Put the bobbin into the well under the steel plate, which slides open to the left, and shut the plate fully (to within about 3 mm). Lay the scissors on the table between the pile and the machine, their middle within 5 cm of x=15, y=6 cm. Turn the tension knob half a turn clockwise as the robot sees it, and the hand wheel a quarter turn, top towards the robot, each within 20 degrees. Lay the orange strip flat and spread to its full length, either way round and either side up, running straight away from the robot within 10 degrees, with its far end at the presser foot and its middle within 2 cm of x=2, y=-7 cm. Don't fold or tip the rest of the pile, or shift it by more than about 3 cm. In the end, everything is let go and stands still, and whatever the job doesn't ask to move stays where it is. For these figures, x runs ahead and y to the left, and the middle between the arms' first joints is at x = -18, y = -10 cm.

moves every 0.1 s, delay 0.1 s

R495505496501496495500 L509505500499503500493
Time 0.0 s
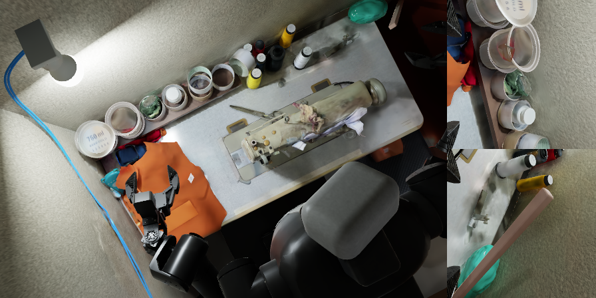C585 R650766359433558546556499583093e660748253 L451763260482557580598502520092e514756158

R489509493501493489500 L518510501497506500494
R486508492501491488500e518491489 L528516501495509500483
R485503493502490489500e522487490 L532518501495511500485
R489504493501491490500 L529517500496510500489
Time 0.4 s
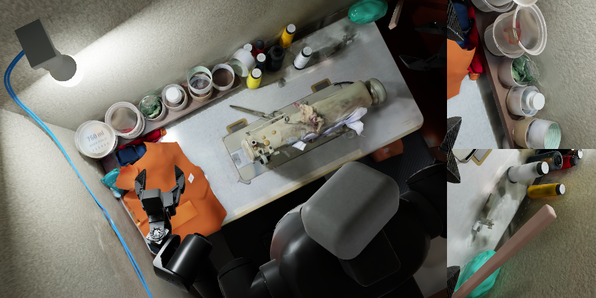C585 R645768356437567541546489588093e664746250 L461769260491561579600504509078e514753153

R489500491500492491500 L529518500496510500479e495489479
R490495489501492491500 L531520499495511500483e492487478
R489493489501491491500e521484494 L531521497495511500487
R490493486500491491500e525480494 L531521498495511500476
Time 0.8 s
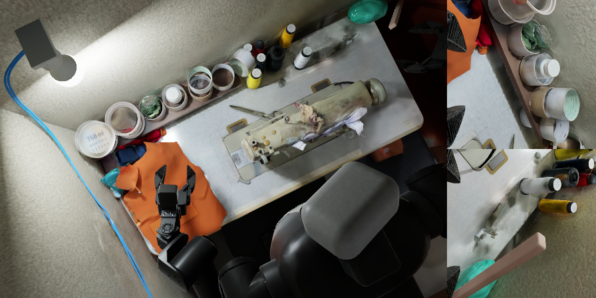C585 R640766353441573535534483593093e669742249 L473776261502565576600504494058e513749146

R493492482499491490500 L532523498495512501480
R492492481499491491500 L531522498496512501485
R492491482499491491500 L531523497496511500474
R493491481499491491500e522476497 L531523496496511500478
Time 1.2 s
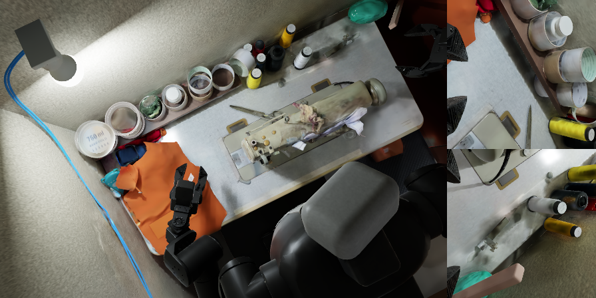C585 R637763347446580528521481596093e676736248 L483783260512569572598504480037e511746142

R493492482499492491500e523473497 L530521497496511500484
R495494481498491490500 L529521496496511500475e485493494
R494495480498491490500 L531521497496511500479
R495495484499492491500 L529521496496511500487
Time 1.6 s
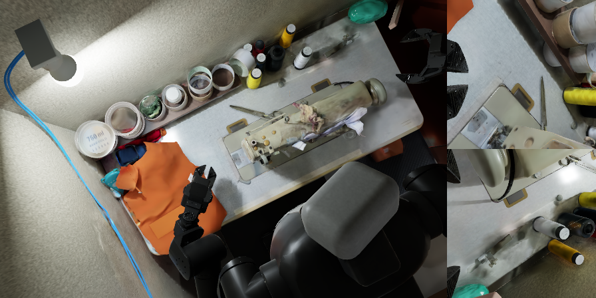C585 R635759339454586520507481598093e683728247 L495791259522572566594503465006e507744139

R494497483499491491500e517472502 L529520497497511500500
R494498482499491490500e518467503 L529521497497511500500
R496500484498492490500 L526518497497510500500
R494502483498491490500 L521515497497508501500
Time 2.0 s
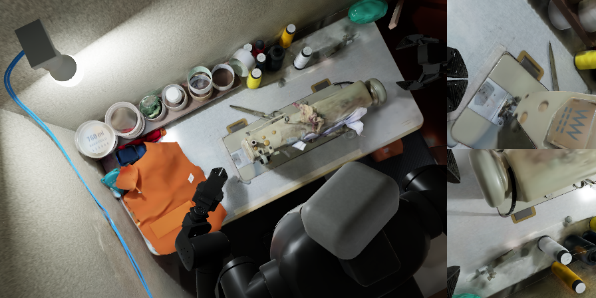C585 R632758332465593513491483598093e689717249 L508800258532575557587501450000e501742140

R493502481498489488500 L519514498498508501500
R491505478497487486500e510468515 L512509499499505500500
R492507480497488486500e509465518 L503503500
R496505487498493491500
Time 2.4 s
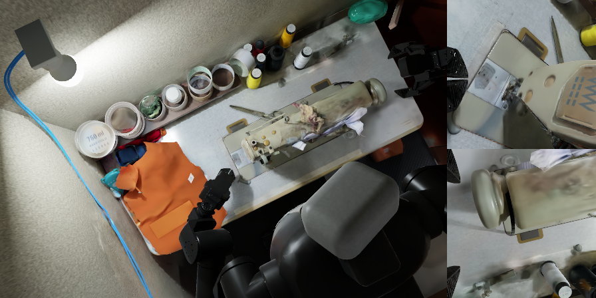C585 R629759326478597507475488596093e691710253 L512803257536576554583500445000e499742141

R496505490498494493500
R496506490498493492500
R495507490498493492500
R497506492498495495500e501482511
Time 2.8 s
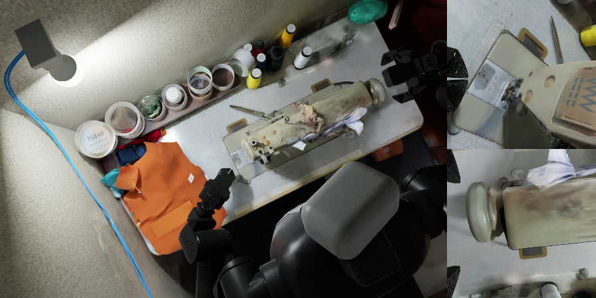C585 R627761321490599503464494593093e692702259 L512803257536576554583500445000e499743141

R497505493499496496500e501483509
R499504494499497495500
R498504495499497496500
R498503496499496496500
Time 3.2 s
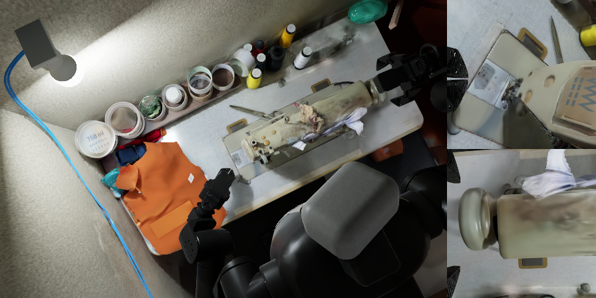C585 R626762319495600501460497592093e692697263 L512803257536576554583500445000e499743141

R498504495499496496500
R498504495499497496500
R499503496
R500501498
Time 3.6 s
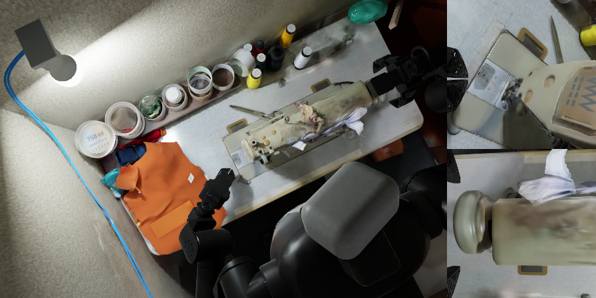C585 R625763318500600500456500590093e691695266 L512803257536576554583500444000e498743141

hold
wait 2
R500510499 L506505506500500500505
R500519499 L512511513
R501523498 L517515519
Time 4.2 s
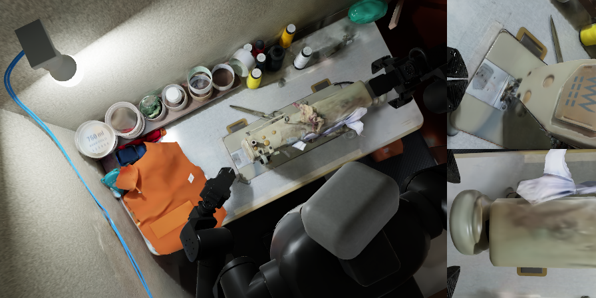C585 R625767318500600500456500590093e691695266 L514805260535577554583501444000e499745144

R502522498 L519516522
R502513498500500500495 L519516522
R501505499500500500495 L519516520
R500501500500500500495 L512514513
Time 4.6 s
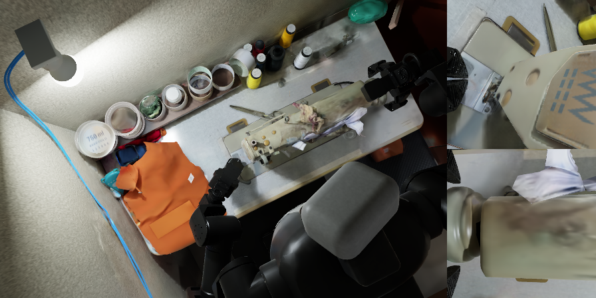C585 R626772317500600500456500590090e691695266 L521812268535576554583501444000e500750151

R500500500500500500490 L507512506
R500500500500500500490 L502511503
R499500500500500500490 L501511501
R500500500500500500495 L499509500
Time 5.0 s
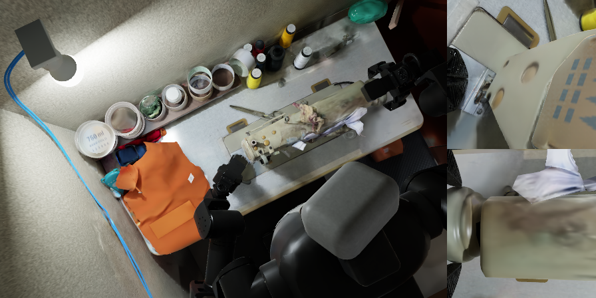C585 R626772317500600500456500590087e691695266 L523816270536576554583501444000e502751153

R500500500500500500495 L497510497
R500500500500500500495 L490510492
R500500500500500500505 L483510487497498500500
R499500500504500502500 L477510484497498501500
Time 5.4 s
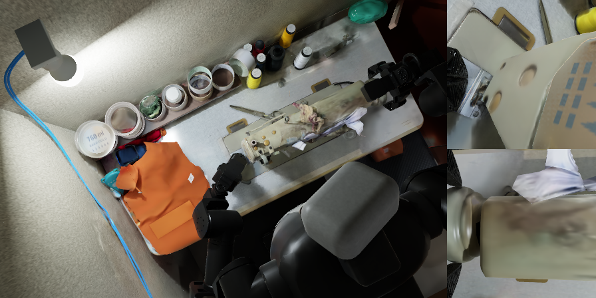C585 R626772317500600500456500590087e691696264 L521816270537575555582501443000e501751152

R499500500509500505500 L476510484497499501500
R499500500511500506500 L477510484497499501500
R500500500512500506500 L477510484497498501500
R500500500512500506500 L484500488497498501500
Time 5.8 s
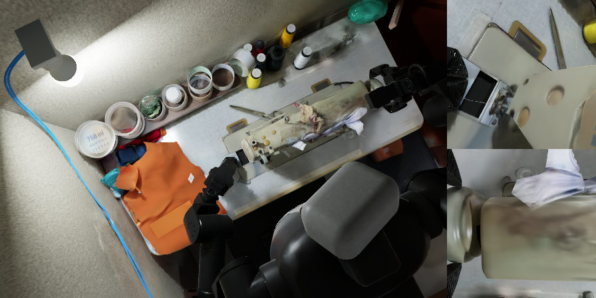C585 R625772317494599512456486589087e693699256 L515816267537574555582501443000e499749150

R500500500511500506500e505507463 L491490491497498501500
R500500500511500506500e503505464 L494484508497500500514
R500500500511500505500 L494481527499503499508
R500500500507500503500 L493487524501502500505
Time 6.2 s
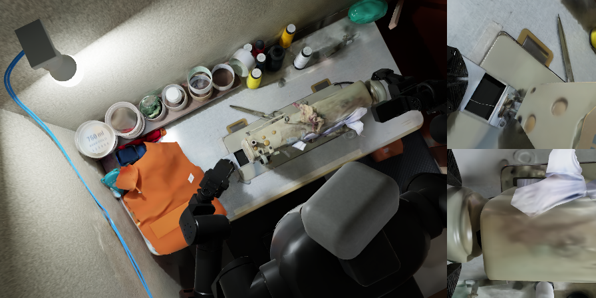C585 R625773317486595528458468585087e695703240 L512812267537577552582498443004e496749152

R500500500506500503500 L494493524500503499507
R500500501507500503500 L496495528498504498507
R500500500507500503500 L492491535499504499506
R500500500508500504500e495506470 L498490534498507498510
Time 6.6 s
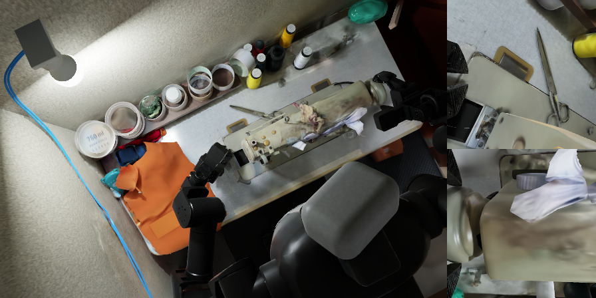C585 R625773318482591537460458582087e695704230 L509809278541577549579497439011e490752165

R500500500509500505500e493506467 L501490536497510497509
R500500500507500504500 L501491531498509498506
R500500501508500504500 L504492529498511498507
R500500501511500505500 L511492528496515496505
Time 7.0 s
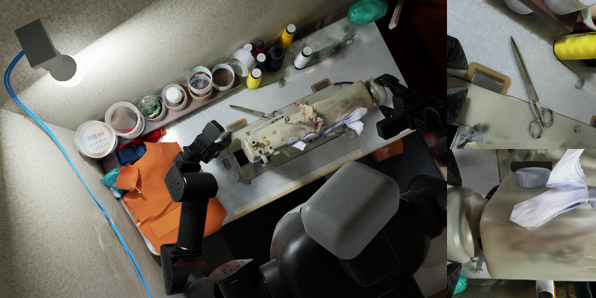C585 R625773318476585547462447576087e692705219 L510806290549577540571491430020e483751183

R500500500512501505500 L512490530496516497508
R500500500511501505500 L512490529496516497506
R500499500511500506500e486502469 L512492524496514497507
R500499500511500506500e485503471 L509493521497512497505
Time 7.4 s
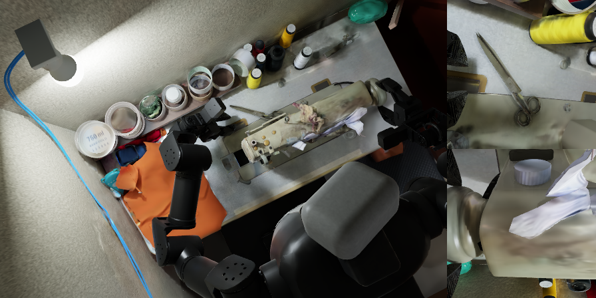C585 R625772318469573562468431565087e688703206 L515802301561576521550483415029e479747202

R501500501511500506500 L506496512498507498500
R500500501512500506500 L502499505
R501500501512501505500
R501500500511501505500
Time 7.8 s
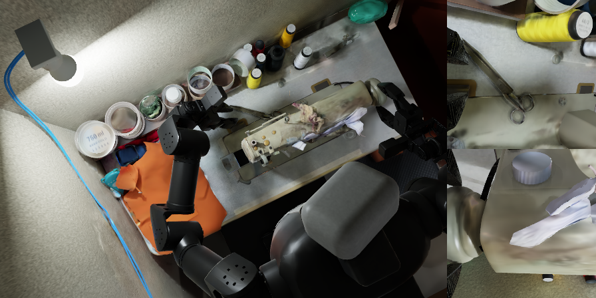C585 R625772318464558573474419552087e683704197 L516801304563576516545481413032e479745210

R500500500511500506500
R500500500511500506500
R500500501511500506500
R500500501511500506500
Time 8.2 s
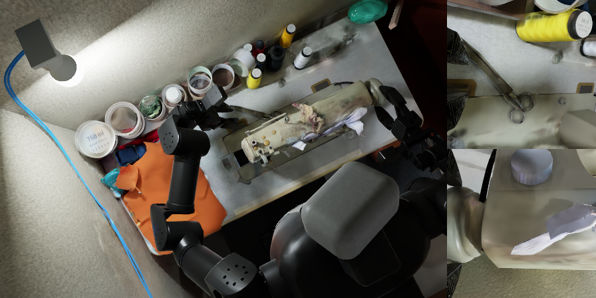C585 R625772318460542581481409538086e680705193 L516801304564575516545481413032e479745210

R500500501511500505500
R500500501511500505500
R499500502511500506500
R499500502511500506500
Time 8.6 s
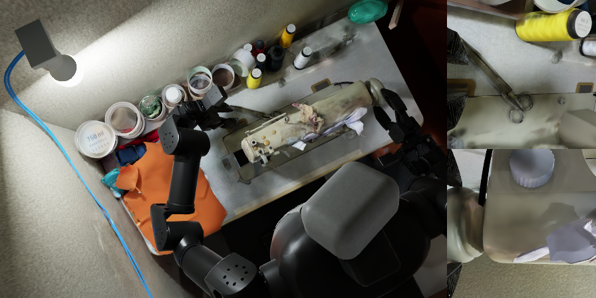C585 R625772317457526587488403523085e677709192 L516801304564575516545481413032e479745210

R499500502512500506500e500513507
R499500502512500506500e501513509
R498500502511500506500
R498499502511500506500
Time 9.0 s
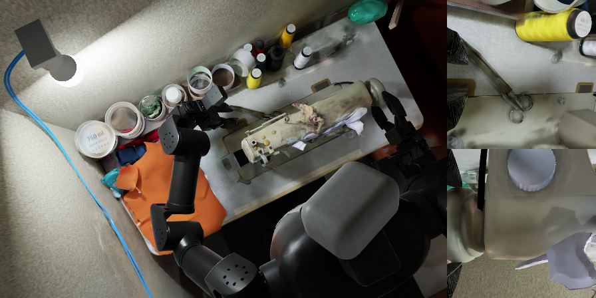C585 R626772317456507589497400506085e676715194 L516801304564575516545481413032e479745210

R498499502511500506500
R498499502512500506500
R498499503511500505505
R498499503511500505500e498518514
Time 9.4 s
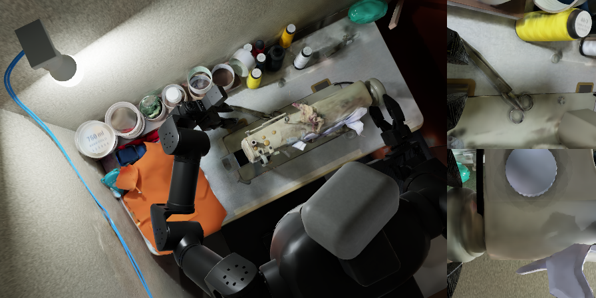C585 R626772317456491589504400492084e674721196 L516801304564575516545481413032e479745210

R498499503507500503514e501510511
R498499503502500501509
R498499502500500500507
hold
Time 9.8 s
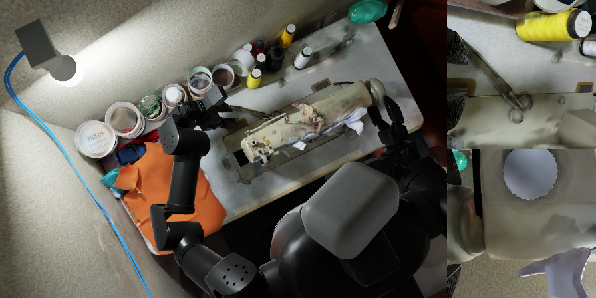C585 R625772318457483588508402484092e674725199 L516801304564575516545481413032e479745210

hold
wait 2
R504501491
R509503482
R506509471499499500500
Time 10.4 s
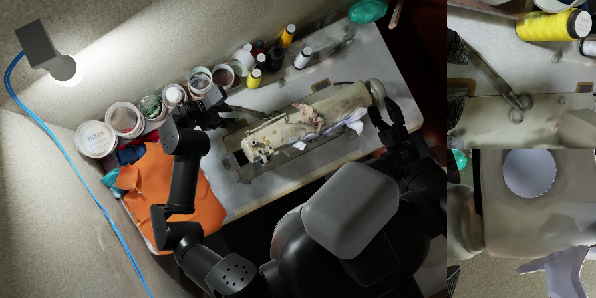C585 R626772315457482588508402484092e673724198 L516801304564575516545481413032e479745210

R501512466499498499500
R490514466498496498495
R483515469498496498495e501492495
R480513471498496499495
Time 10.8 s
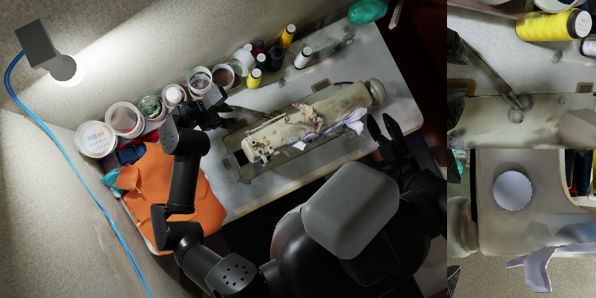C585 R624776302453483587506401484090e673720194 L516801304564575516545480413032e479745210

R476514471498495499490
R476513473499495498490
R476513474499496498490
R486507485499498499493
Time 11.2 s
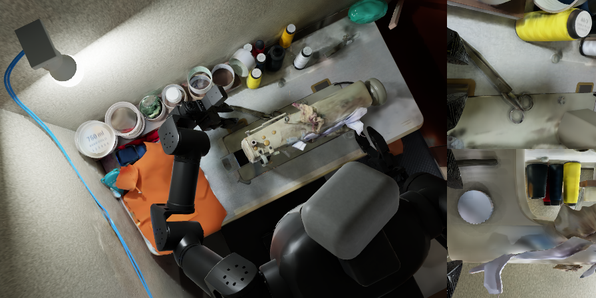C585 R613781291446486583504401486079e672720193 L516801304564575516545480413032e479745210

R483506487499497499490e503500503
R475508484499496498490e503501504
R467510479498495499490
R480505488499497500492
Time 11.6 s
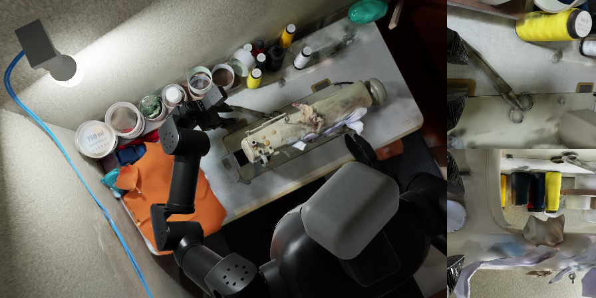C585 R604784285442488580503401488068e671720192 L516801304564575516545480413032e479745210

R480503491499497499490
R473503488499496497490
R466502485499496498490
R479501491499498500490e502503505
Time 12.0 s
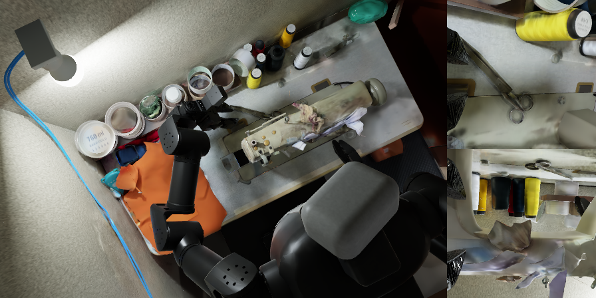C585 R594785280437491577500401489056e670721191 L516801304564575516545480413032e479745210

R479500491499497500490e505502507
R471500487499495498490
R465498484498495498490
R479498491499498499490
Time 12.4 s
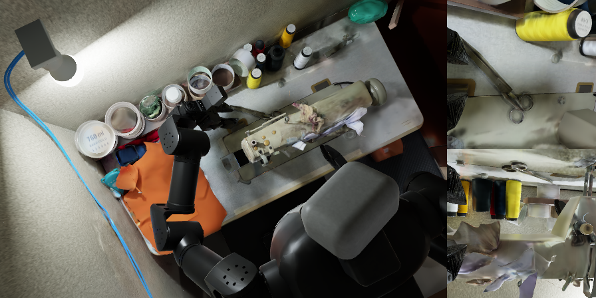C585 R583786276433495574498400491044e669723192 L516801304564575516545480413032e479745210

R479498491499498499490
R472500488498497498493e499505503
R466498485498496499500e499507504
R478498490499497500500
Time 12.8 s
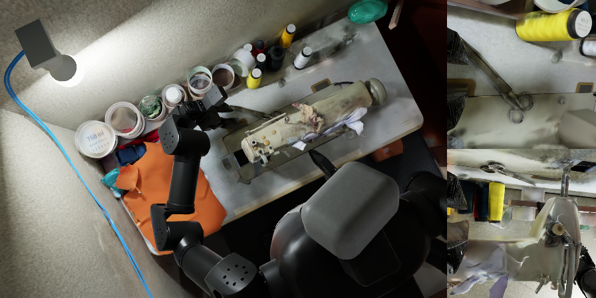C585 R573785271430498572496400493035e667724191 L516801304564575516545480413032e479745210

R478498491499498499500
R471500489499497498500
R465498485499496499500e493510503
R479499491e500508507
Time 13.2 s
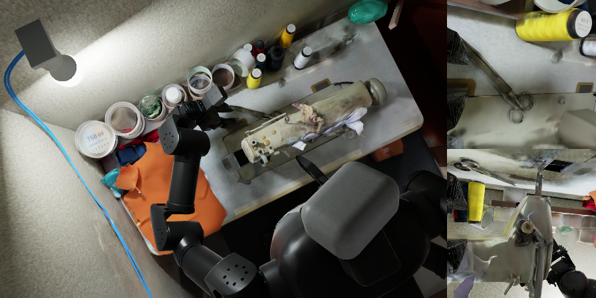C585 R564785267428500569494400494035e666726191 L516801304564575516545480413032e479745210

R481500491499497499500
R479501491499497498500
R478499491
R482499493499499500500
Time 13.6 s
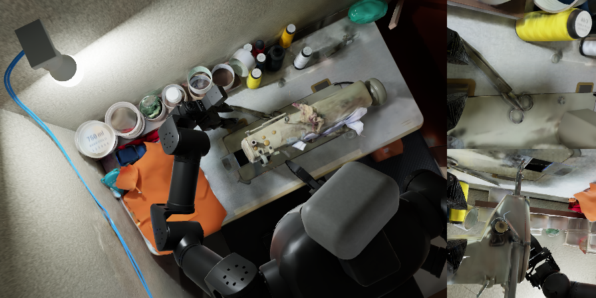C585 R555785263425502566493400494035e664729192 L516801304564575516545480413032e479745210

R487501494499499499500e501507508
R493500497e505507511
R492500496
R492501496500498500500
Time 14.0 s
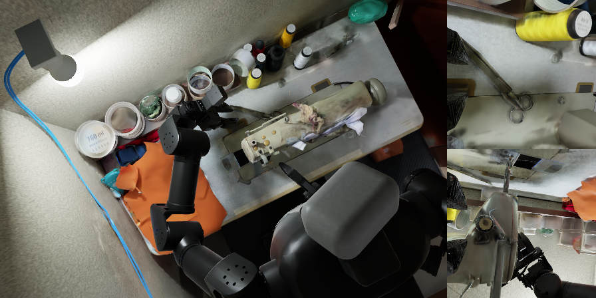C585 R551785262425503566492400495035e663731194 L516801304564575516545480413032e479745210

R493501497
R494501497
R494501496499499499500
R494501497e502504507
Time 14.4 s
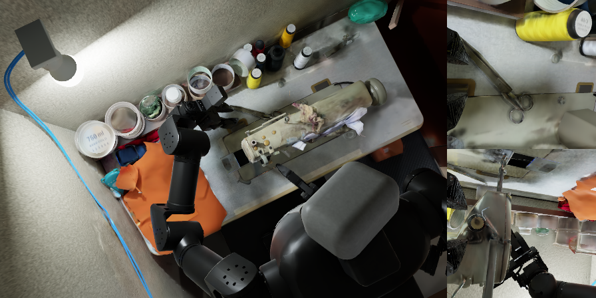C585 R548785261424504565491401495035e663732194 L516801304564575516545480413032e479745210

R494500498e503506509
R495500497
R498501498
hold
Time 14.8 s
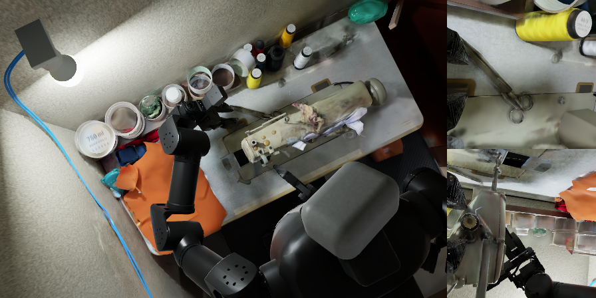C585 R547785260423504564491400495035e663734196 L516801304564575516545480413032e479745210

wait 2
R496502503
R493502506
R493500506
R494501504
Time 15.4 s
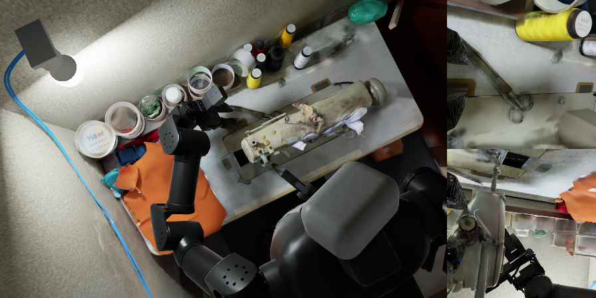C585 R545785262424504564491401495035e662735197 L516801304564575516545480413032e479745210

R495501504e500507509
R495501504e501507510
R494500503
R496500501
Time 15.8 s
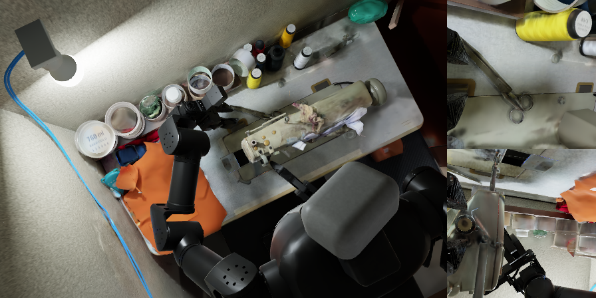C585 R543786263424504564491401495035e661737199 L516801304564575516545480413032e479745210

R499500501500500500494
R499500500500500500494
R499500499500500500488
R499500499500500500488
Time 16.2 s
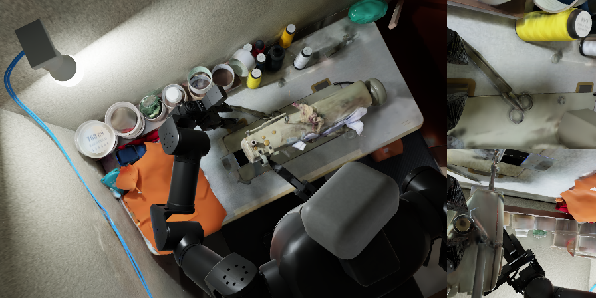C585 R543786264423504564491401495029e661737199 L516801304564575516545480413032e479745210

R500500500500500500488
R500500500500500500488
R500500500500500500489
R500500500500500500492
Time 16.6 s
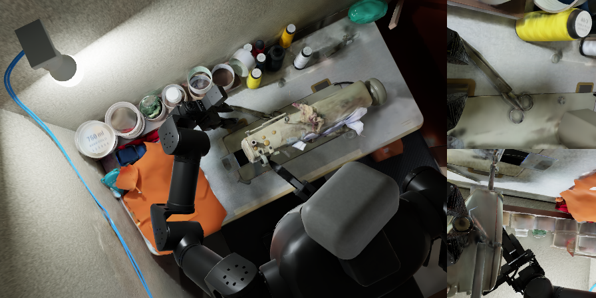C585 R543786264423504564491401495018e661737199 L516801304564575516545480413032e479745210

R500500500500500500494
R500500500500500500494
R500500500497500506504
R500500500494500512500
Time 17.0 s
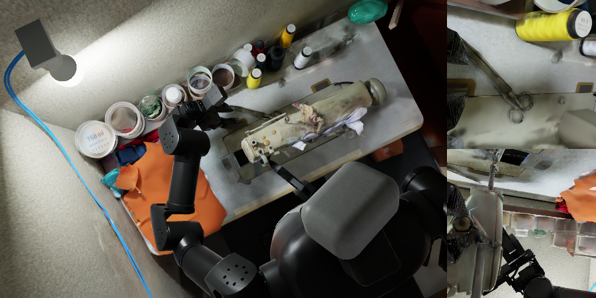C585 R543786264423503564494400497018e661738200 L516801304564575516545480413032e479745210

R500500500493499514500
R500500500493499515500e501508513
R500500500493500516500
R500500500492500516500
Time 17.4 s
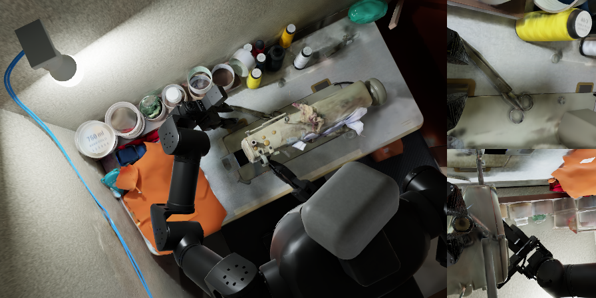C585 R543786264424494564514401507018e660740203 L516801304564575516545480413032e479745210

R500500500492500516500
R500500500493500516500
R500500500493500516500
R500500500492500516500
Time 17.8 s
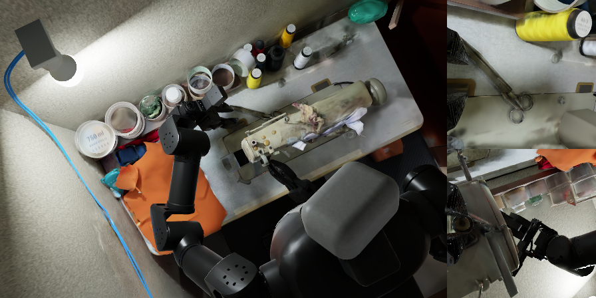C585 R543785264427482566539410519018e658744207 L516801304564575516545480413032e479745210

R500500500492500516500e493511515
R500500500492500516500e492512516
R500500500493499516500
R500500500493499516500
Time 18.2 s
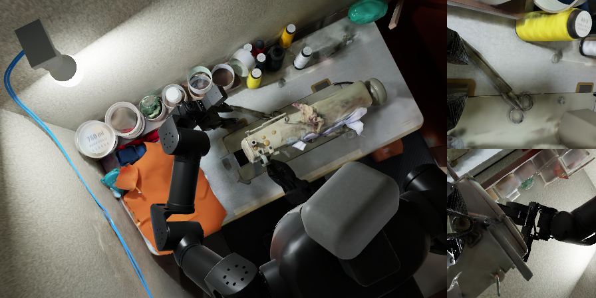C585 R543785264432474569559425530018e654748211 L516801304564575516545480413032e479745210

R500500500493500517500
R500500500492500517500
R500500500492500516500
R500500500492500516500
